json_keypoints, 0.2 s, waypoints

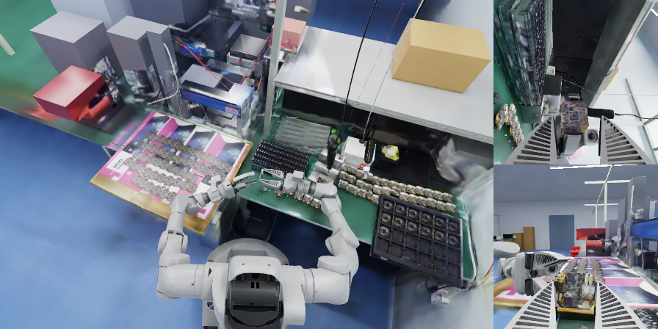R 583 -54 171, 28 96 -4, 96 -28 0, 55. L 569 -1 169, 41 -90 14, 4 17 98, 61. Camera -145 30 1332, 57 0 -82, 3 -100 2
{"right": {"points": [550.3, -169.2, 175.2, 547.5, -43.7, 171.1, 619.2, -64.2, 170.7]}, "left": {"points": [519.9, 106.9, 152.6, 570.7, 5.4, 208.8, 567.1, -8.3, 129.3]}}

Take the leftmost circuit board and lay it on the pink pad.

{"right": {"points": [550.7, -169.7, 178.5, 552.8, -45.5, 174.8, 614.6, -63.2, 174.8]}, "left": {"points": [520.1, 106.8, 152.6, 570.8, 5.5, 209.3, 567.2, -8.4, 128.6]}}
